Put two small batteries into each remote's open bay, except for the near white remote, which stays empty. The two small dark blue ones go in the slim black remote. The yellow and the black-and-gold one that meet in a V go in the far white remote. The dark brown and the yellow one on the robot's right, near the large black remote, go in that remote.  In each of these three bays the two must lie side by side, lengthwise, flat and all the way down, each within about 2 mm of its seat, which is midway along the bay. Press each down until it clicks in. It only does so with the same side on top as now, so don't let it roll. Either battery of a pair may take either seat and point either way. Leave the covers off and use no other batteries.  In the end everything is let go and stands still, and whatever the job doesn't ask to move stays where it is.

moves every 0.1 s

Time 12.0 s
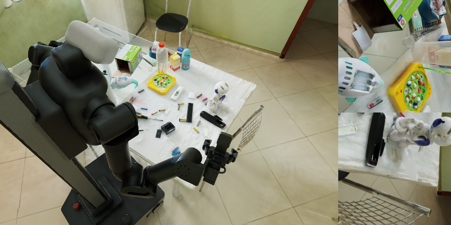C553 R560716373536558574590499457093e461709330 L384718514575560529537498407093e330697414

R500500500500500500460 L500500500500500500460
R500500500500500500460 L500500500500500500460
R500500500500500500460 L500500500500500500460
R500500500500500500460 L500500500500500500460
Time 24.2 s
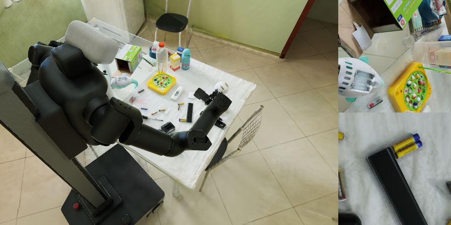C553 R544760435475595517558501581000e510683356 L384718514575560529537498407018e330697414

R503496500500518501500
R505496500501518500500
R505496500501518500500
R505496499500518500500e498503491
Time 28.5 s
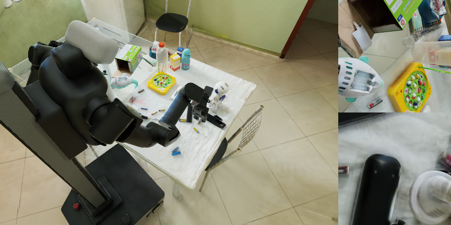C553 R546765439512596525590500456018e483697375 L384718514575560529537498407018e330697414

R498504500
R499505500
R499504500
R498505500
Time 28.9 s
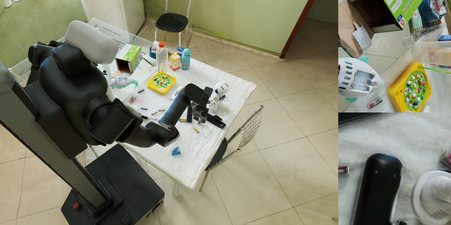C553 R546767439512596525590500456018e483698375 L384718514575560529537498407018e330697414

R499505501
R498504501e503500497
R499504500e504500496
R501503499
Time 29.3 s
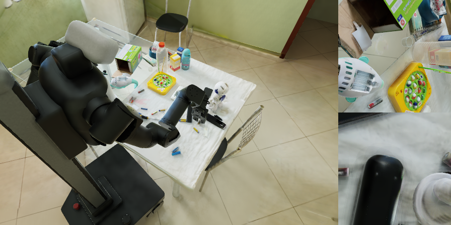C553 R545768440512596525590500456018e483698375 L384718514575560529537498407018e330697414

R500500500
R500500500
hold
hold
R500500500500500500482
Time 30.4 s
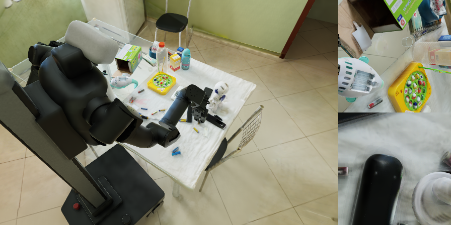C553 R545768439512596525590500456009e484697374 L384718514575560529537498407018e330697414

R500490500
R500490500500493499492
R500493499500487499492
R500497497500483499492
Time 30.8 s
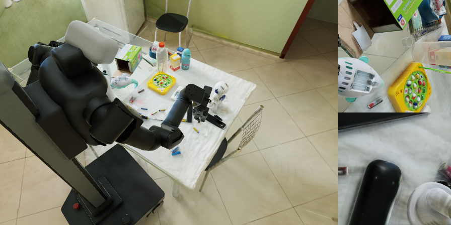C553 R545765439509596526595500468009e488697370 L384718514575560529537498407018e330697414

R499499498500481500492
R499500498499481500492
R500500497499481499492
R500499499500481499492
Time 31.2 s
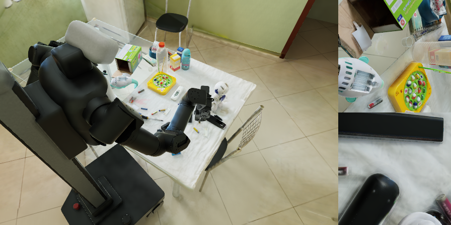C553 R545765439502596527600500492009e492697363 L384718514575560529537498407018e330697414

R500500498500481500492
R498501498500481500492
R500500497500482500492
R500500497500482500492e515491488
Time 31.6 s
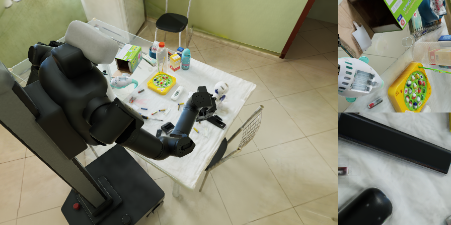C553 R544765439493596528597501523009e497695357 L384718514575560529537498407018e330697414

R501499497499482499492e515490490
R501499497499481499492
R499500498500481500492
R501501497500482500492
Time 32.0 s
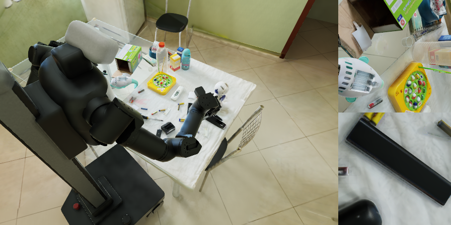C553 R543765438486596525587500549009e503691354 L384718514575560529537498407018e330697414

R501500497499482500492
R500500498499481499492
R501500498500481499492
R500500498500482500492
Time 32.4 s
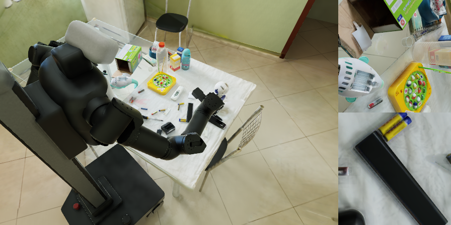C553 R543765437481596520570500571009e506687355 L384718514575560529537498407018e330697414

R502500497499482500492
R501500498499482500492
R501500499500482500492
R500500500500481500492
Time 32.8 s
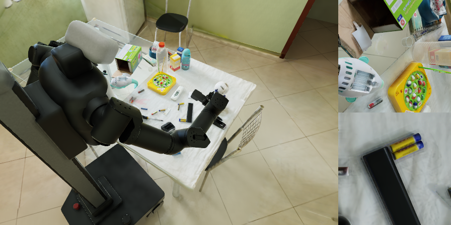C553 R543765436476596513548500588009e509682360 L384718514575560529537498407018e330697414

R501500499500481500492
R501501500500489500492
R501502500499497500492
R499504500500498500492
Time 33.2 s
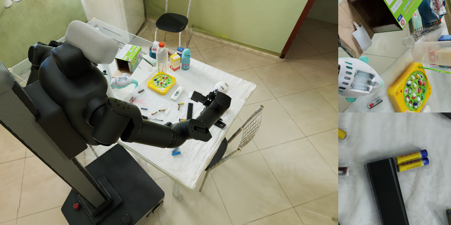C553 R543766435474596510535500594009e511678366 L384718514575560529537498407018e330697414

R499504501
R500503500500498499492
R499503501
R499504502
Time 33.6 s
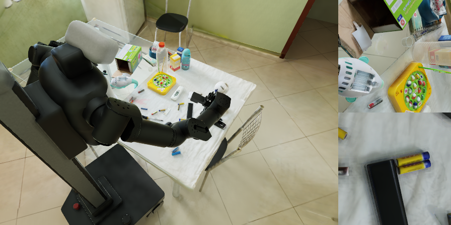C553 R543767435474596509534500594009e511678367 L384718514575560529537498407018e330697414

R499505501
R499502501
hold
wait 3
R500500501500500500514
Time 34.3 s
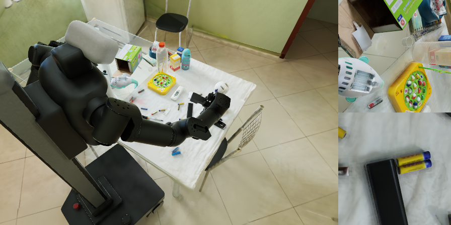C553 R543768435475596509533500594009e510678367 L384718514575560529537498407018e330697414

R500501501500500500514
R500500501500500500512
R500500500500500500505
hold
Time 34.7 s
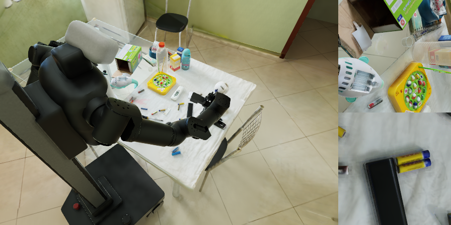C553 R543768436475596509533500594021e510678367 L384718514575560529537498407018e330697414

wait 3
R500495499
R500489500
R500486500500504501500
R499486500501508501500
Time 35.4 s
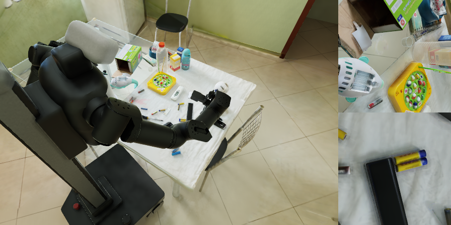C553 R543765435474596509536500593021e511679365 L384718514575560529537498407018e330697414

R499491500501513500500
R498495500501516500500
R496497499501516500500
R498497499501516500500
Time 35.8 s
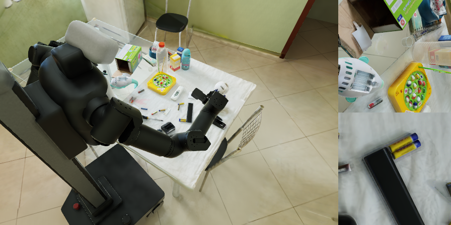C553 R543762435477596516556500583021e509683356 L384718514575560529537498407018e330697414

R498497500501516501500
R498496500501517501500
R499496500501517500500
R499496500501517500500e496505489
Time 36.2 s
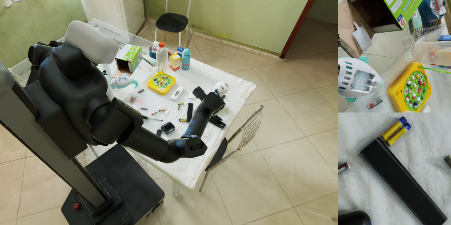C553 R543760435482596522577500564021e506688351 L384718514575560529537498407018e330697414

R499496500501517500500e496505491
R498496499500516500500
R497496500501517500500
R498496502501517500500
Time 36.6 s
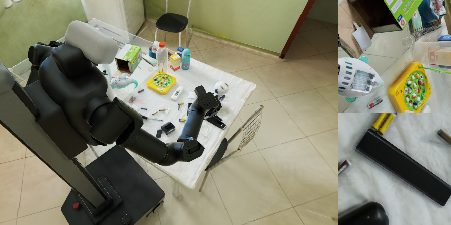C553 R543759434488596526591500542021e504690349 L384718514575560529537498407018e330697414

R498496501501516500500
R498496502501516500500
R498497501501510500500
R498499502
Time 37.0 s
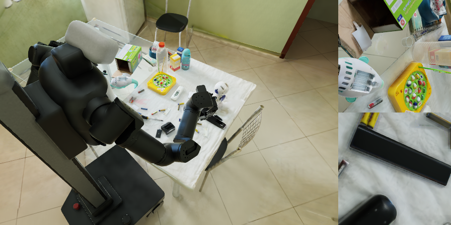C553 R542758434493596528597499526021e501693350 L384718514575560529537498407018e330697414

hold
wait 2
R502500502501503500500e497502503
R504501506502513499500e488509512
R505504508502524499500e476516521
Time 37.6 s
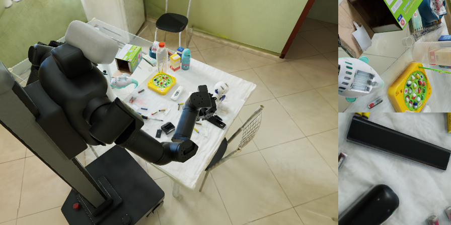C553 R544758435497595530599498517021e499694351 L384718514575560529537498407018e330697414

R499508505502530501500e467519528
R495511497502533502500e464517527
R491513490501529503500e468514521
R490509492500519503500e478508514
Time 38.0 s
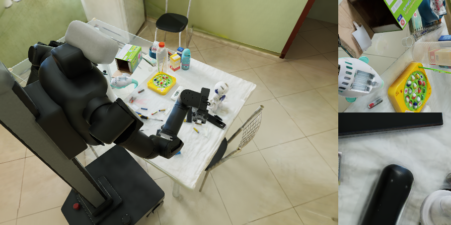C553 R543762434510595529595499470021e485701362 L384718514575560529537498407018e330697414

R495504497500508502500e491503507
hold
hold
hold
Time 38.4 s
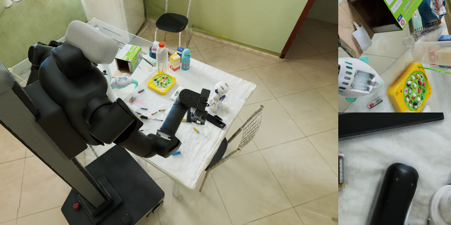C553 R542763433510595529594500466021e483702363 L384718514575560529537498407018e330697414

hold
R500501501500499500531
R501503502500499500531
R501504502500500500523
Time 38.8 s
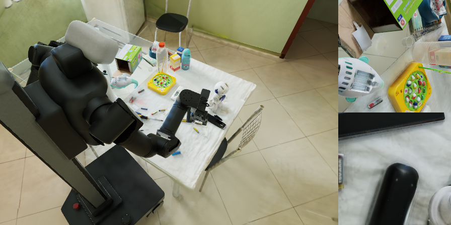C553 R542763433510595529594500467044e483702363 L384718514575560529537498407018e330697414

R501503503500500500508
R500502503
R501502503
R501503503
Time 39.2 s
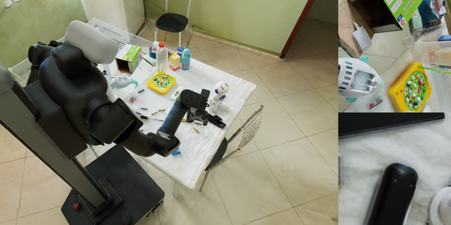C553 R543765434510595529594500467051e483702365 L384718514575560529537498407018e330697414

R501503503500499500500
R501503503
R502502503
R501502502
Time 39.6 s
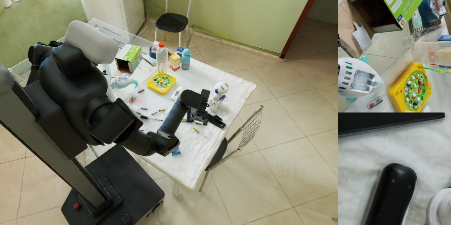C553 R543766435510595529595500467051e482702365 L384718514575560529537498407018e330697414

R500503501
R500504501
R499506500
R499505500e503500496
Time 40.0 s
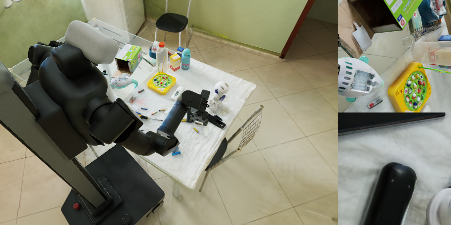C553 R543768435510595529595500467051e482702366 L384718514575560529537498407018e330697414

R499504500e504500495
R501502499
R501501500
R500503500
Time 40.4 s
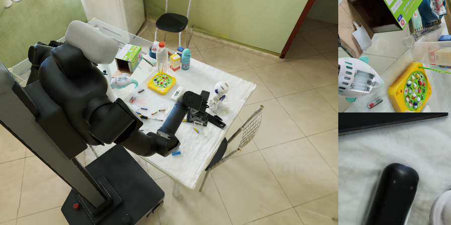C553 R543769435510595529595500467051e483702365 L384718514575560529537498407018e330697414

R499504499
R498505499
R500500500
R500500500
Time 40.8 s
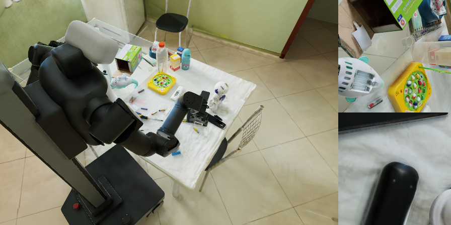C553 R543769435510595529595500467052e482702365 L384718514575560529537498407018e330697414

hold
hold
hold
R500497500
R499494500501500500500
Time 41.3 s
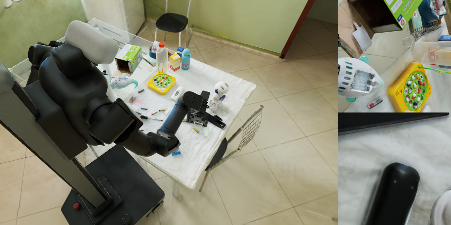C553 R543768435510595529595500468052e483702365 L384718514575560529537498407018e330697414

R500494501
hold
hold
hold
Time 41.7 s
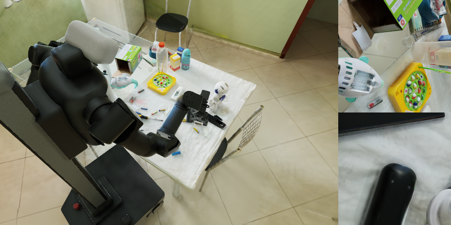C553 R543767435510595530595500468052e483702364 L384718514575560529537498407018e330697414

R500500499500501500460
R500500499500500500460
R500500500500500500460
R500500500500500500460
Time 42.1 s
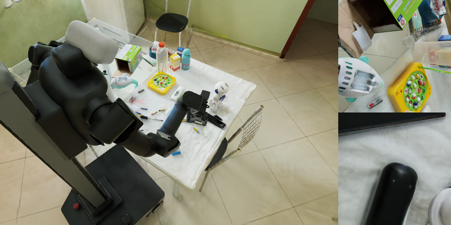C553 R543767435510595530594500467042e483702364 L384718514575560529537498407018e330697414

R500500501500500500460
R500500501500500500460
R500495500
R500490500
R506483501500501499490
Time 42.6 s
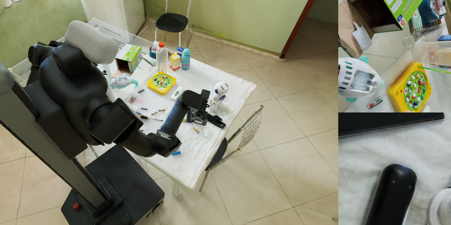C553 R543766435510595530594501467042e484702364 L384718514575560529537498407018e330697414

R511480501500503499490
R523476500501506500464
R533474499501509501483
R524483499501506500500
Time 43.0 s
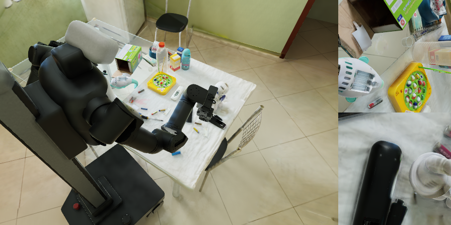C553 R550758435511595529591501460000e490697367 L384718514575560529537498407018e330697414

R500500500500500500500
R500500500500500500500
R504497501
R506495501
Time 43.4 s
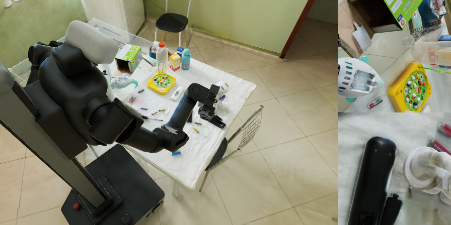C553 R552756435512595529591501458000e491697367 L384718514575560529537498407018e330697414

hold
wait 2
R490508498499497500500e492506495
R469522495499492500500e477518487
R460526495499491500500e471521485
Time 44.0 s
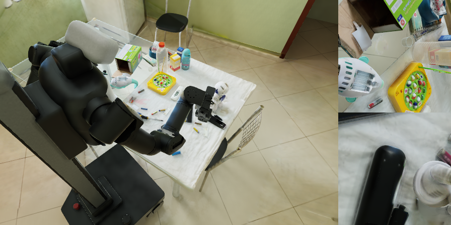C553 R546760434512595529593500464000e487699365 L384718514575560529537498407018e330697414

R474517496499495501500e482512491
R492504499
hold
hold
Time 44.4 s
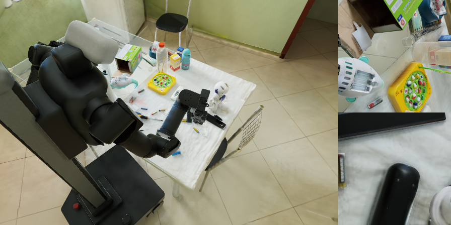C553 R542763433510595529594500467000e483702363 L384718514575560529537498407018e330697414

hold
R500501502500499500540
R501502503500499500540
R501503503500499500540
R501503503500499500526
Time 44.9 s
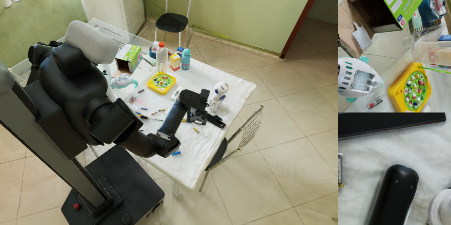C553 R542764434510595529595500468041e483702364 L384718514575560529537498407018e330697414

R501503503500499500515
R501502503501499500507
R502502503
R501503503500499500500
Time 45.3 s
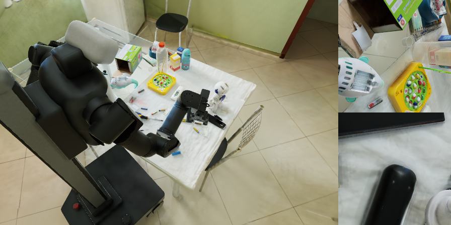C553 R543765435509595530595500470051e483702364 L384718514575560529537498407018e330697414

R500504503
R501503503500498500500
R501503502
R501503500
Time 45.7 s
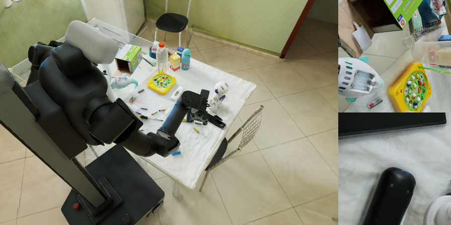C553 R543767435509595530596500472051e483702365 L384718514575560529537498407018e330697414

R501504500
R499505500e504499497
R499505500e504499496
R502502499
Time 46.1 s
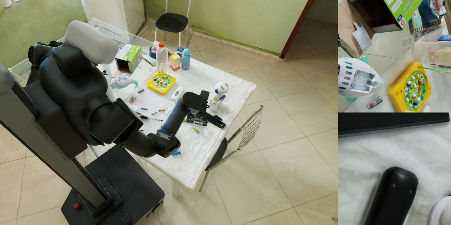C553 R543768435509595530596500471051e483702364 L384718514575560529537498407018e330697414

R500502500
R500503500
R499504500
R499504500
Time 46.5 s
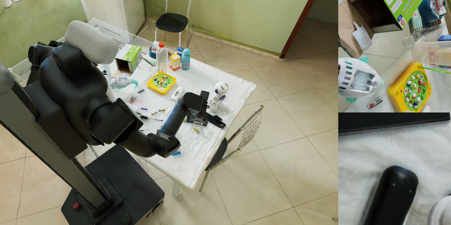C553 R543769435509595530596500472051e483702364 L384718514575560529537498407018e330697414

R498505499
R500500500
hold
hold
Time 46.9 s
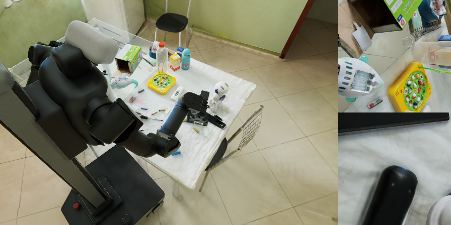C553 R543769436509595530596500472052e483702364 L384718514575560529537498407018e330697414

hold
hold
R500498500
R500495500
R500495501
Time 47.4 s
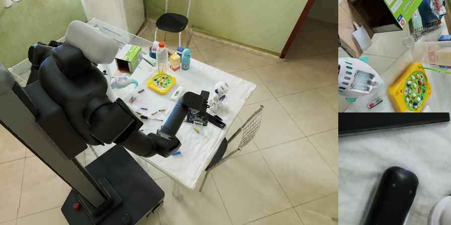C553 R543769435508595529596501471052e484702364 L384718514575560529537498407018e330697414

R501497501
hold
hold
hold
R501499500501500499460
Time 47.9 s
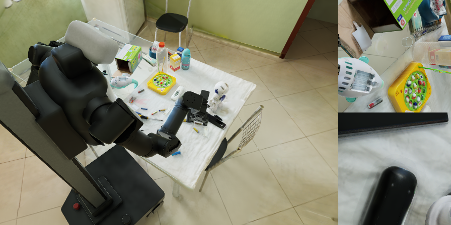C553 R543768436509595530596500472048e484702364 L384718514575560529537498407018e330697414

R501500500500500499460
R500501499500500500460
R500501500500500500460
R499501500500500500460
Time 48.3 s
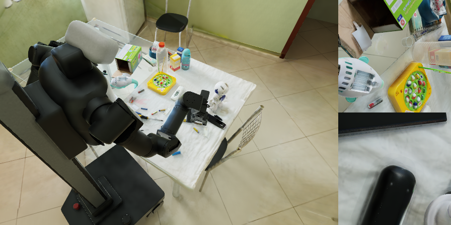C553 R543768436509595530596500472042e484702364 L384718514575560529537498407018e330697414

R499501500500500500460
R499496500
R499491500
R505484500500502500490
R511479501501503500490
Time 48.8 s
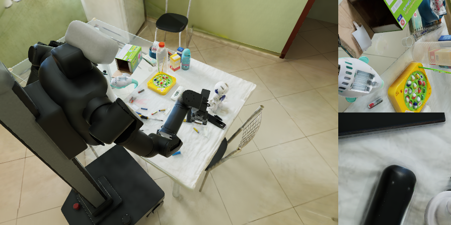C553 R543764435509595529595501470042e486701364 L384718514575560529537498407018e330697414

R524474502501506500490
R533473500501510500490
R524481501501507499490
R509492501
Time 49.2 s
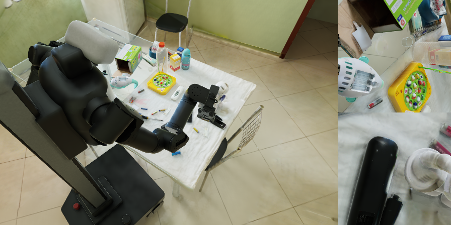C553 R552756435512595529592501461042e491696367 L384718514575560529537498407018e330697414

hold
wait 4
R505500501500501500490e503497502
R516502499499504500490e508492506
R530503497499507500490e514486511
